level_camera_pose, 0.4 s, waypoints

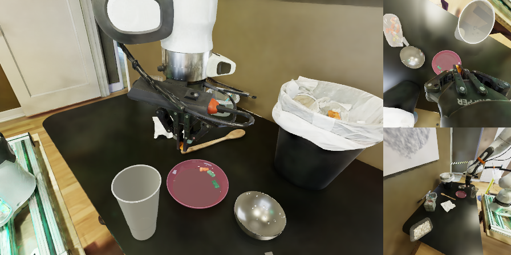R -6 295 367, -1 100 2, -92 -1 39, 11. Camera 497, 3 56 83, 100 -5 0
R499574342499600502408499539011

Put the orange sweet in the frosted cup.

R484568327499600500403499525000
